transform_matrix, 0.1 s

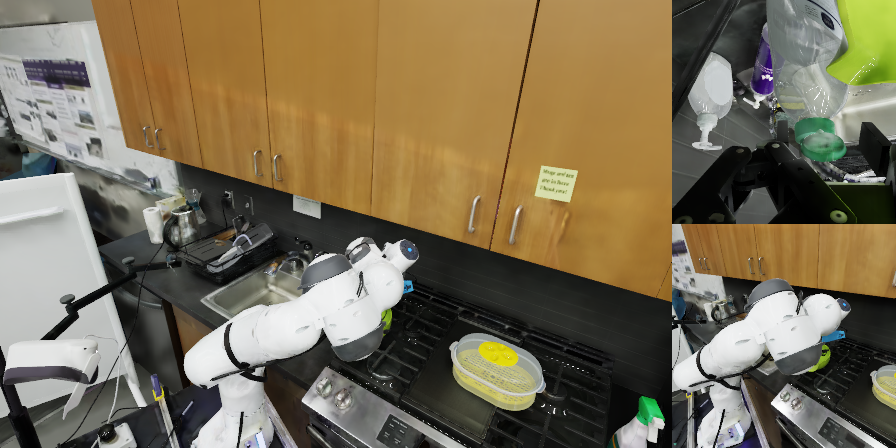R 564 184 351, 8 68 -73, -99 14 2, 57. Camera -210 -722 1145, 52 74 -42, 82 -58 0
matrix: -0.116 -0.990 0.080 0.564 -0.724 0.139 0.675 0.184 -0.680 0.020 -0.733 0.351; gripper: 0.057

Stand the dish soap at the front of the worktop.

matrix: -0.131 -0.985 0.113 0.570 -0.733 0.173 0.658 0.186 -0.667 0.003 -0.745 0.343; gripper: 0.056
